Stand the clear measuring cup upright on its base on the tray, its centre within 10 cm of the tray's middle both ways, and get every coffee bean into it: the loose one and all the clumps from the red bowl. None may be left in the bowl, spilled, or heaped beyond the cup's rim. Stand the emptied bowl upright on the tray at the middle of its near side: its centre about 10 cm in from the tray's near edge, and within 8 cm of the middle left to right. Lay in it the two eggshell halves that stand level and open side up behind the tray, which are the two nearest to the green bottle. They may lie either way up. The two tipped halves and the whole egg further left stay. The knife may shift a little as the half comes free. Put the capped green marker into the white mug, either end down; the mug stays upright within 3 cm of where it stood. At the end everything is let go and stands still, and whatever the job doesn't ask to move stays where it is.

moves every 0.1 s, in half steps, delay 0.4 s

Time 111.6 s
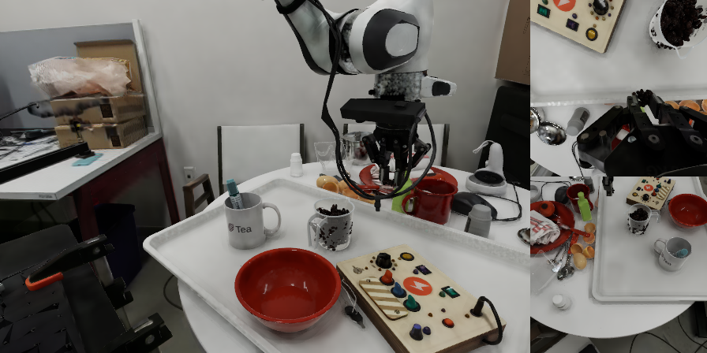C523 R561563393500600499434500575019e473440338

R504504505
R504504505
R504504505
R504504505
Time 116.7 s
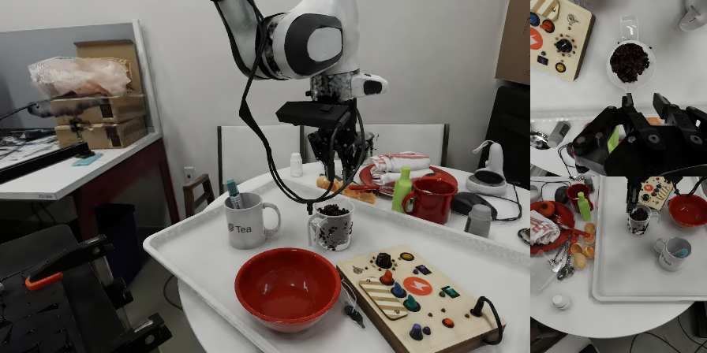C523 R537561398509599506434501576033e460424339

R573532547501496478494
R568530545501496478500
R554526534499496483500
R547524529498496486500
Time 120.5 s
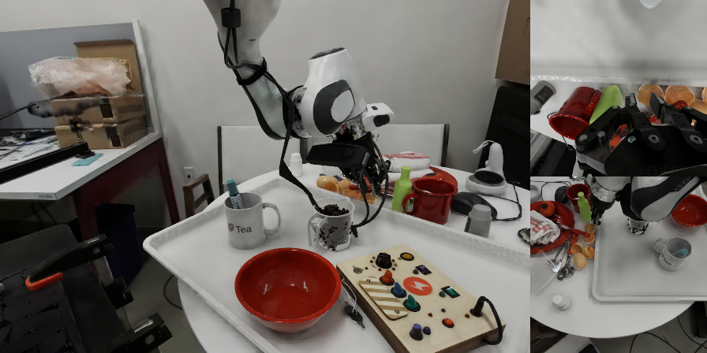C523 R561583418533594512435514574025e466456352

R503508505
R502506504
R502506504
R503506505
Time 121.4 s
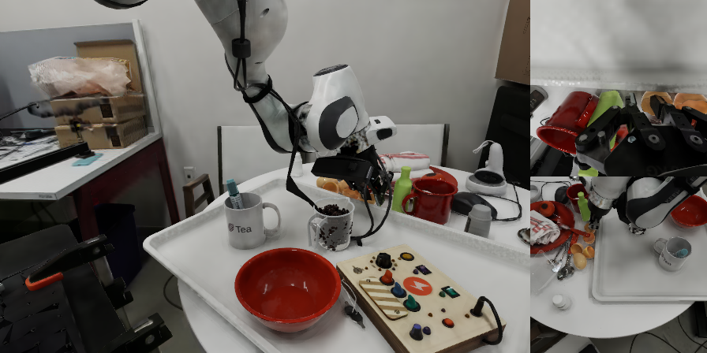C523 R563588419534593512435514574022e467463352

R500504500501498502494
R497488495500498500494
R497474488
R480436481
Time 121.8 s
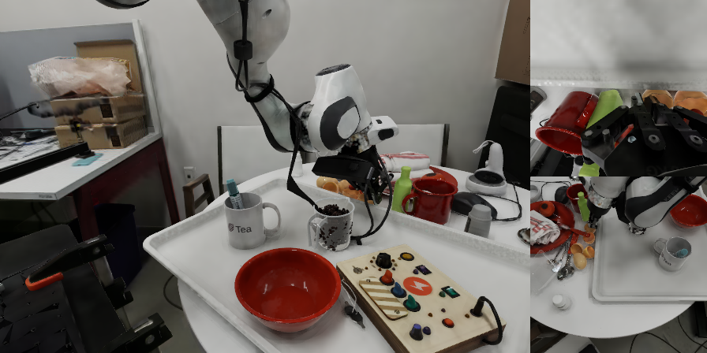C523 R564588419533594513435512575007e468463352

R463400473
R457362474
R452338474
R455370475
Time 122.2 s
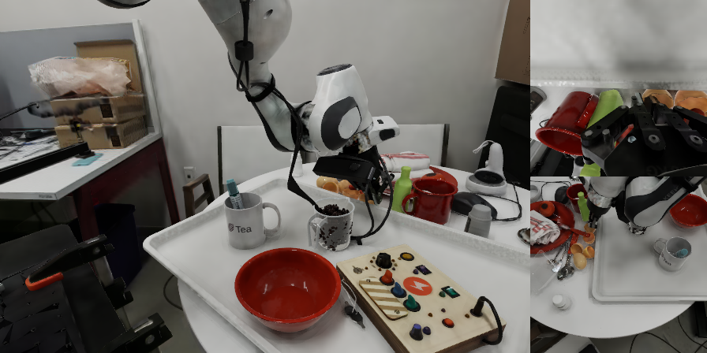C523 R564587419533594514435512575007e468461351

R457388469
R462406467495498503494
R469436468495498503494
R475456470494498501494
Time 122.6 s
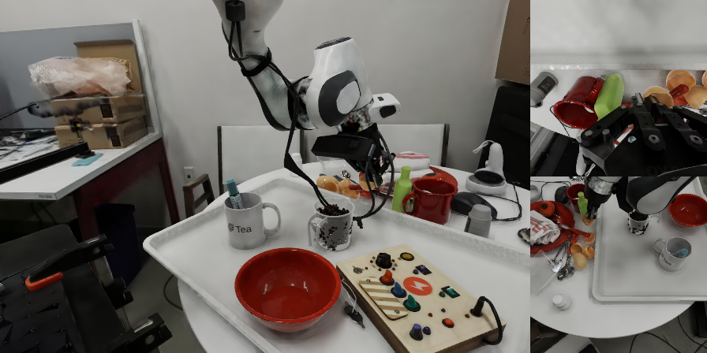C523 R563570420534593516435511575007e466450350

R476472472494498501494
R477482475
R480484476
R482482480
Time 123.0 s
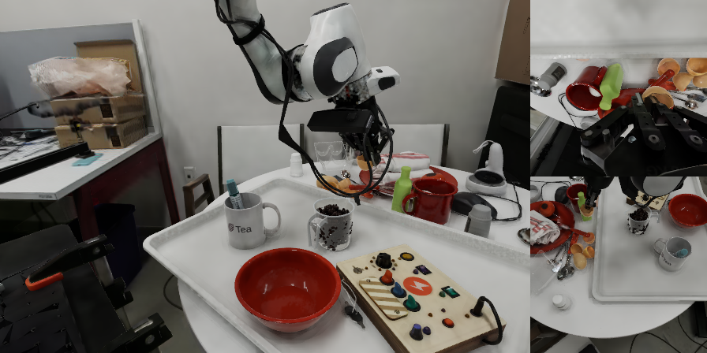C523 R561560419533593516435510575007e464440348

R484482481
R485490483
R488500484
R492506488
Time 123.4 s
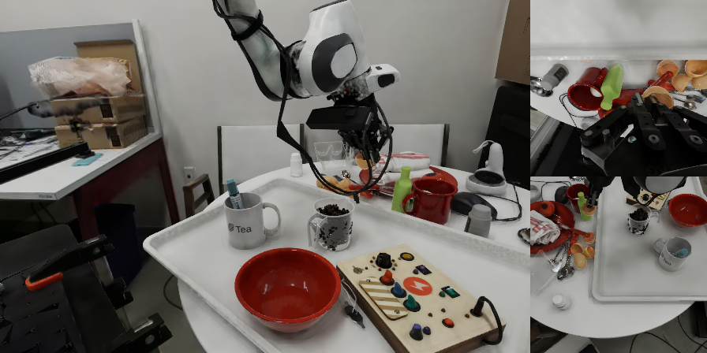C523 R560560418533593515434511575007e463438348

R497508495
R503506501
R504504505
R505502506
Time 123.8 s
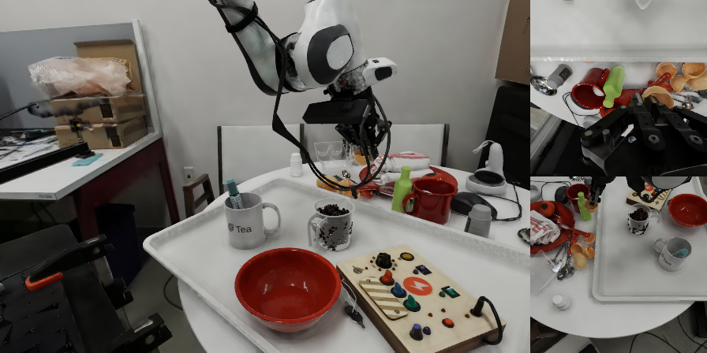C523 R558557416532594513434512574007e461435348

R505502506
R505502506
R505502506
R505502506
R505502506
R505502506
R504502505
R504504505
R504504503
R503506501
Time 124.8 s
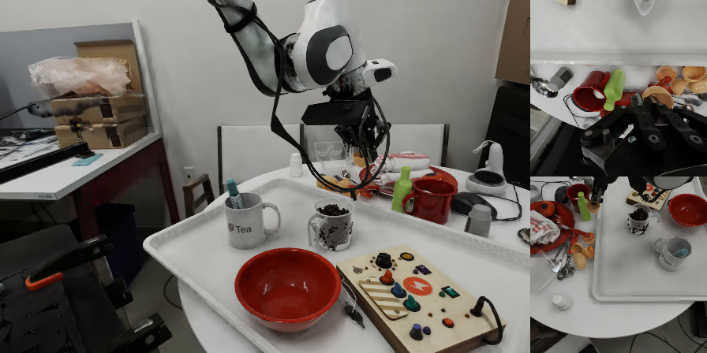C523 R558558415532594513434512574007e461435347

R501504502
hold
hold
hold
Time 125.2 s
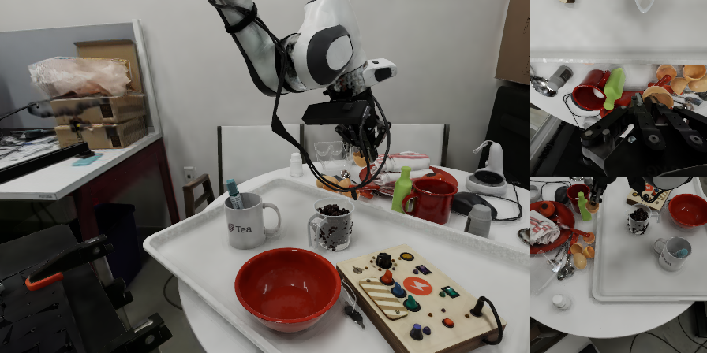C523 R558558416532594513434512574007e461435348

hold
hold
R482500475498502505494
R464502451497502508494
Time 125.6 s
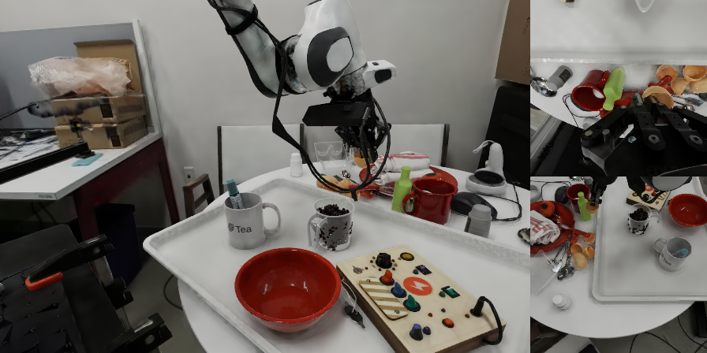C523 R558558416533594513434512574007e461435348

R461502445495502509494
R446496428494502512494
R437488419495502513494
R428486408494500516494
R436482424496498515494
R433482423496496515494
R427484420494496516494
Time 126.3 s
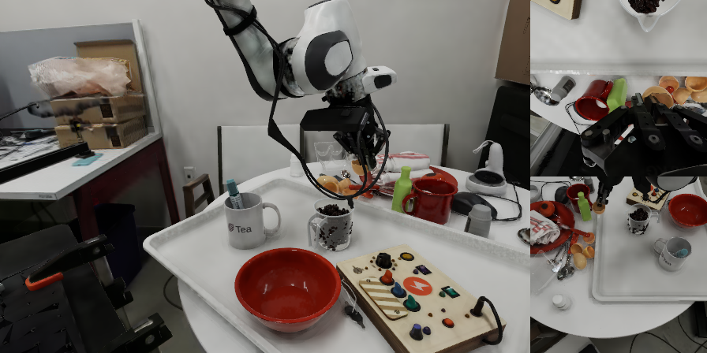C523 R555561409529595510435512575007e461433346

R418486410493496519494
R428486428494496516494
R427484424495498518494
R425484420493498519494
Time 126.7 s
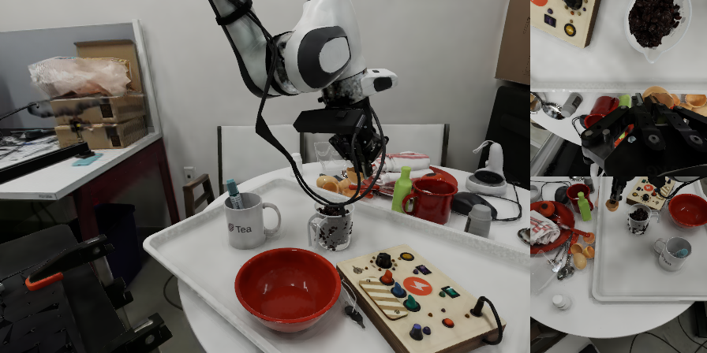C523 R549561398524597507435511576007e460427342

R418484410494498520494
R428484428495496518494
R425482425495496518494
R423482421493496519494
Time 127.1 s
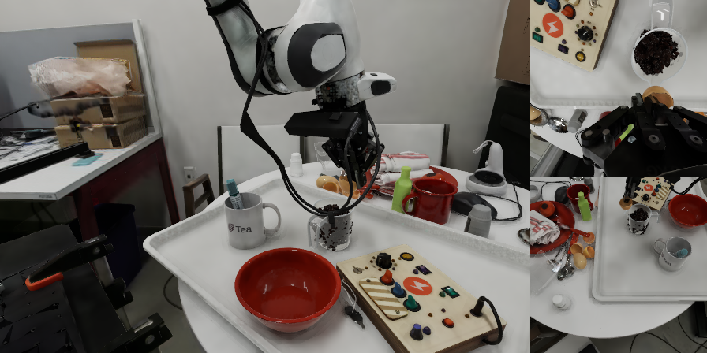C523 R542562389519598504435509576007e459422338

R417484413494498520494
R429482429495498518494
R426482429495498518494
R423482426496498520494
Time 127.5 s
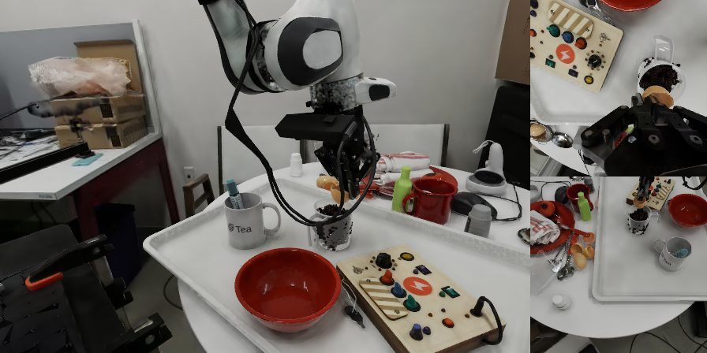C523 R536563378513599500435508575007e458418334

R417484418496498520494
R431482433497498517494
R429482429497498517494
R426482427496498520494
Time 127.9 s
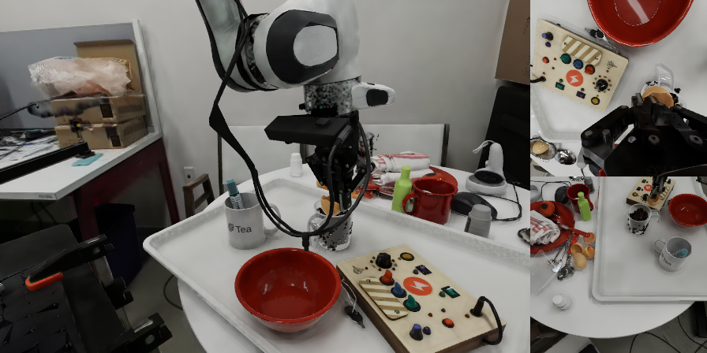C523 R529563368506600497435507575007e457414330

R419484417496498520494
R434482436499498516494
R434490436499498516494
R431500433497500517494
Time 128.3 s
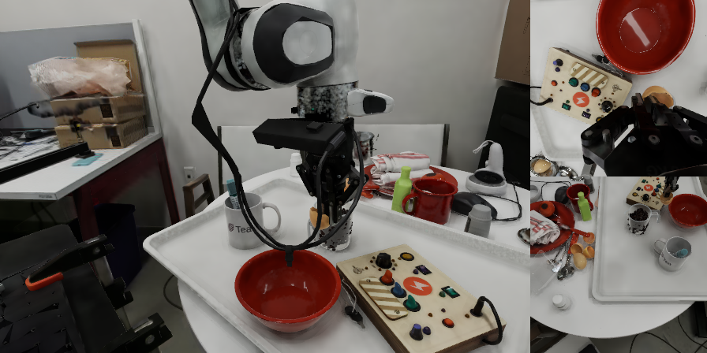C523 R522564358500600493435505575007e456411327

R438502443497500517494
R453524460500500513494
R468546480502498508494
R479562492503498507494
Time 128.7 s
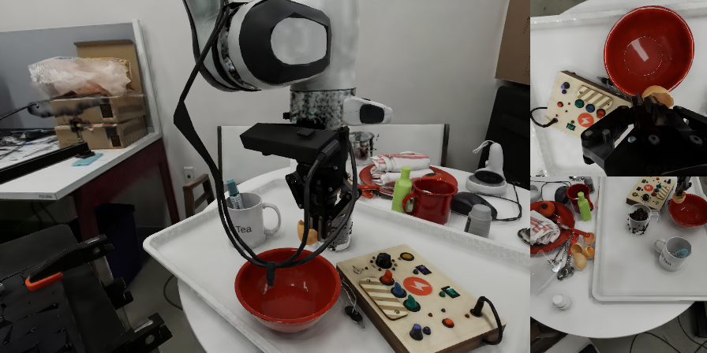C523 R516565349494599491434503575007e456409324

R484572499504498505494
R490570502
R495558504
R498548505
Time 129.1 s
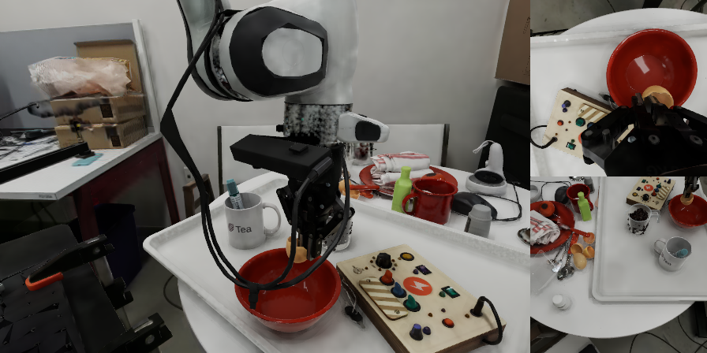C523 R512570344490599489434502575007e458411324

R500536504
R500528504
R498524505
R497522504
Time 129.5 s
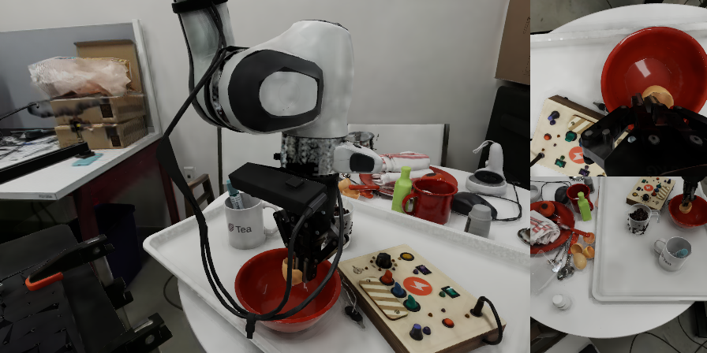C523 R510579344490599489434502575007e462416326

R495522504
R495522504
R495516504
R497510504
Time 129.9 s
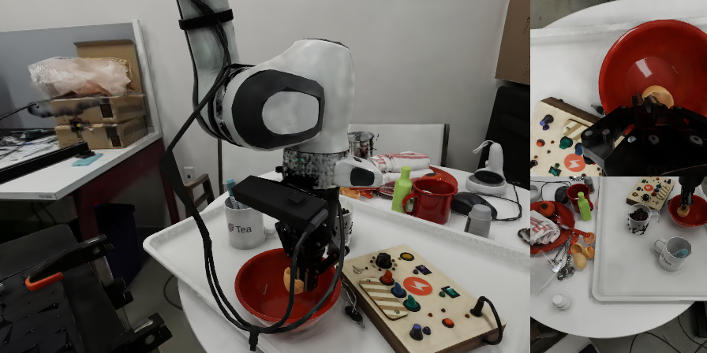C523 R511583344490599489434502575007e465420328

R496506502
R496502502
R495500503
R495500503
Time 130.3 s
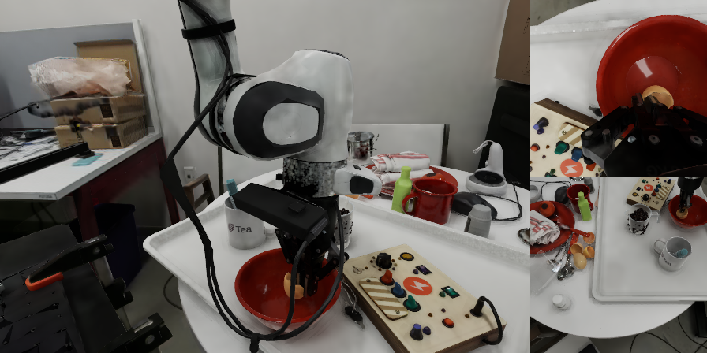C523 R511585344490599489434502575007e466421329

R495500503
R496500500
R496500500
R496500497
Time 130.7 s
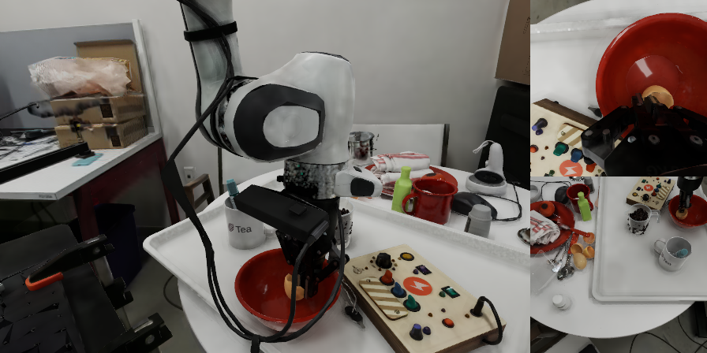C523 R511586344489599490434501575006e467422328

R496500497
R496500497
hold
hold
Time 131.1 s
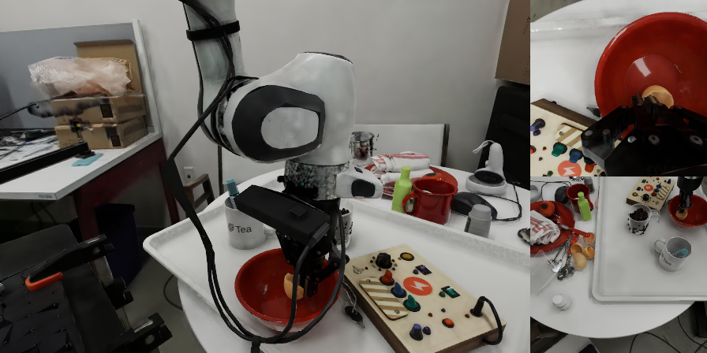C523 R511586344489599491434500575006e467422328

hold
hold
hold
hold
R500496500498500501516
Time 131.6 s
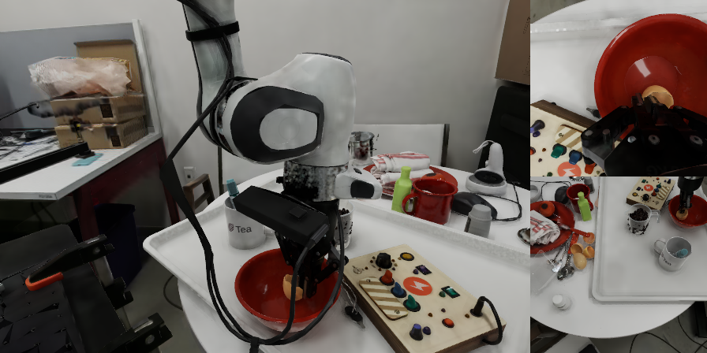C523 R510586344489599491434500575006e467422328

R500496500498500501516
R500496500498500501515
R500494500498500501506
R497470499
R494444496
R491402495
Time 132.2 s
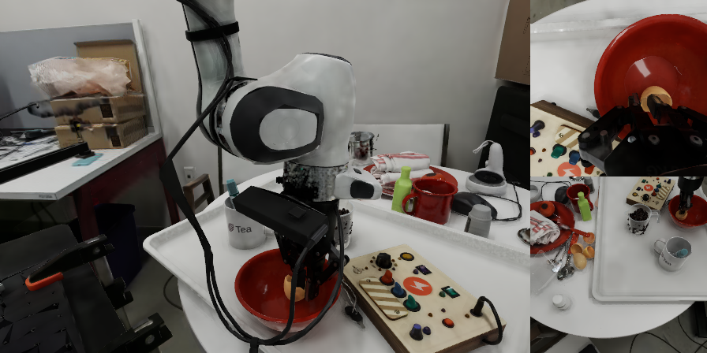C523 R510586344489599491434500575022e467422328

R486366493
R501356517499500498500
R512362541503500496500
R525404559504500494500
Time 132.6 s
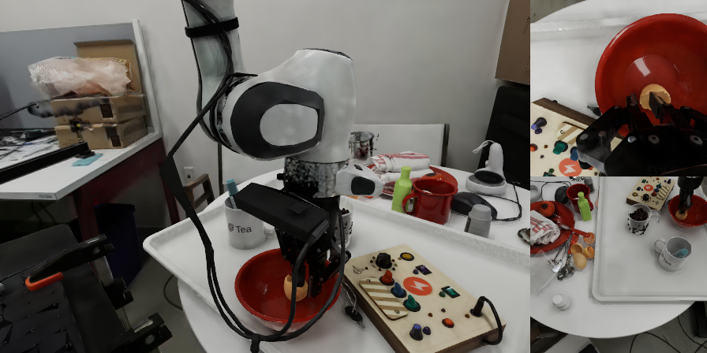C523 R511582345489599491434499575022e464418326

R532446567502502495500
R539480572502504495500
R536500563
R540510570501504497500
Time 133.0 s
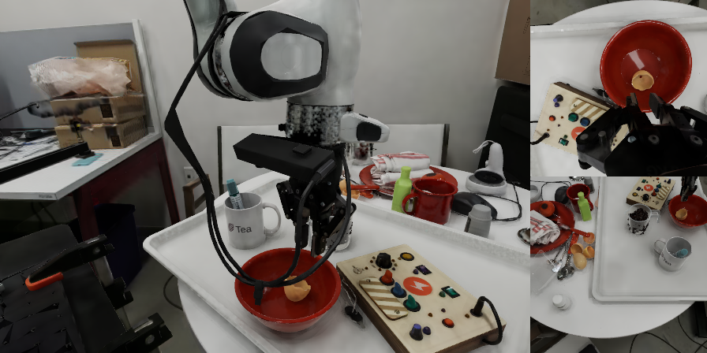C523 R514564351491599494433499574022e456409323

R545514576501504497500
R550516587502506495500
R538516566501506497500
R538518571501506497500
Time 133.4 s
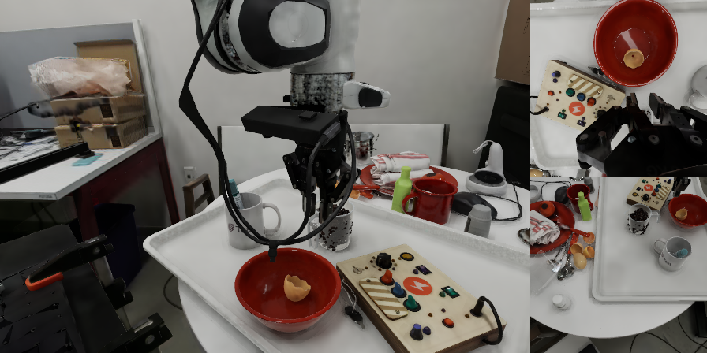C523 R519559360495600497432499574022e454408324

R539518574503506496500
R546516584505506496500
R551520593505506496500
R552522597504504494500
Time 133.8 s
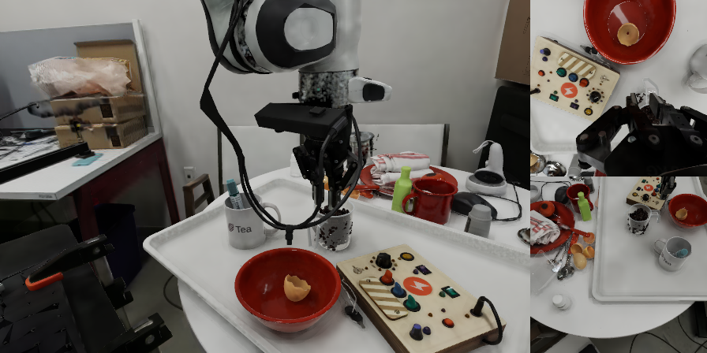C523 R524560370498600499432500574022e456411328

R551526595504504494500
R550530596504506494500
R551534595505506496500
R551534593506506495500
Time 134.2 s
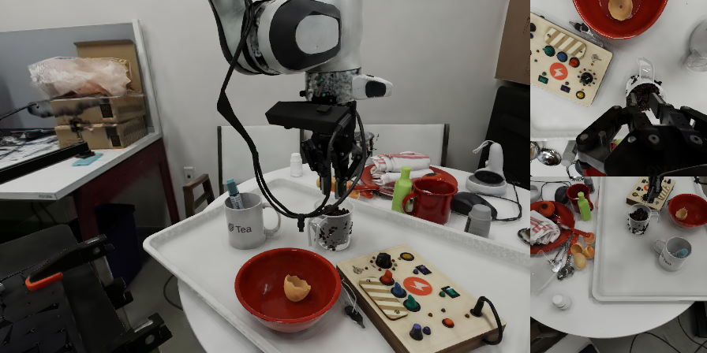C523 R530560382502600502432500574022e458416332

R553536594506506495500
R553536594506506493500
R553536594506506493500
R551536595506504493500
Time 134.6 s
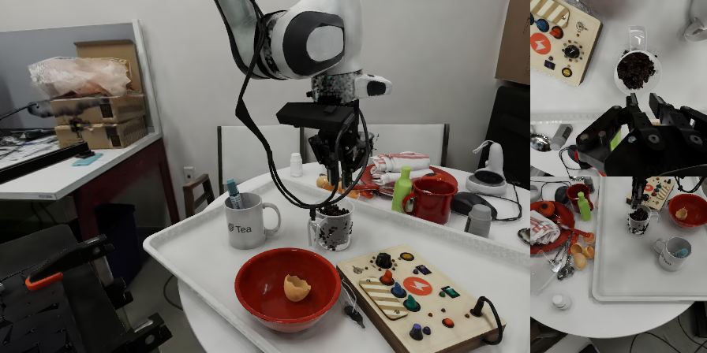C523 R536562394506600506432500574022e461422337

R549536590504504494500
R544534579505504496500
R538532566503506496500
R530528550
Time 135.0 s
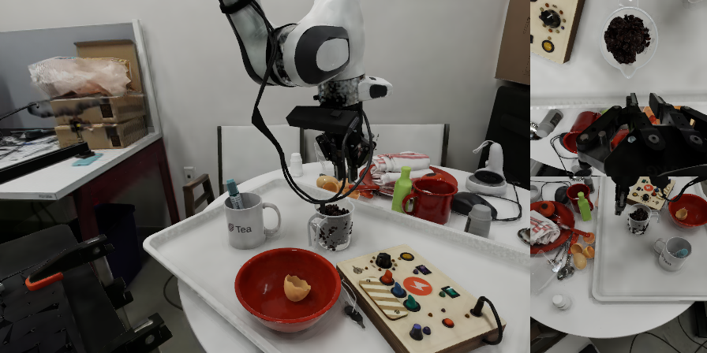C523 R543565407510599510432500574022e463430342

R526524541
R522520536500504500500
R520518533
R516518530
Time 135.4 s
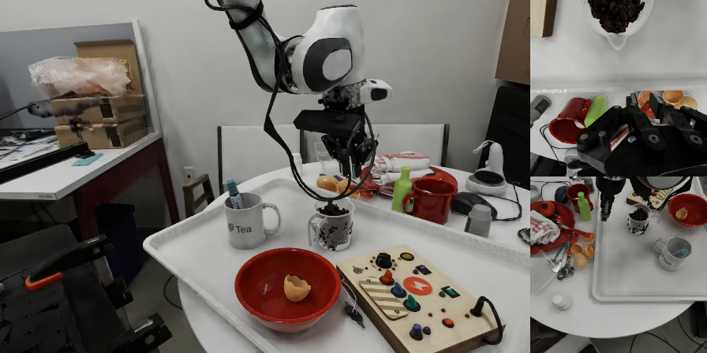C523 R548567416513598512432500574022e465438345

R513518527500504500500
R511518528
R510520526
R508518523
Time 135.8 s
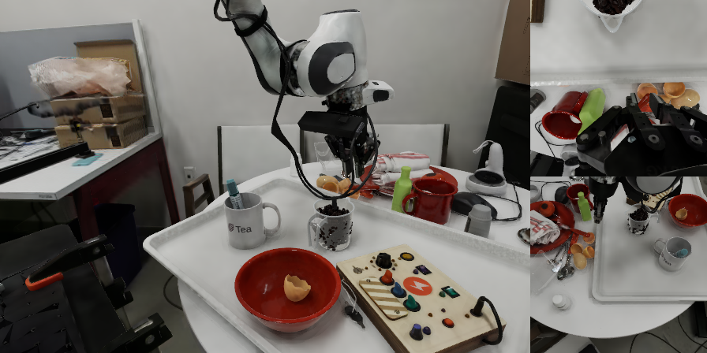C523 R550568420514598513432500574022e466442347

R506518517
R504516514
R502514510
R502512508498506501500
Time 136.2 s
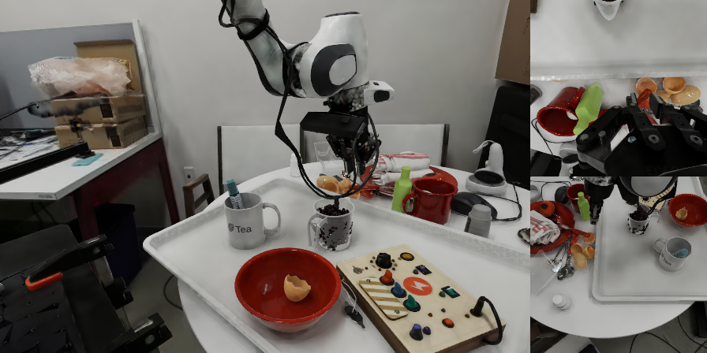C523 R552569423515598514432500573022e466444348

R501512506498506501500
R500512504
R500512504
R501510502
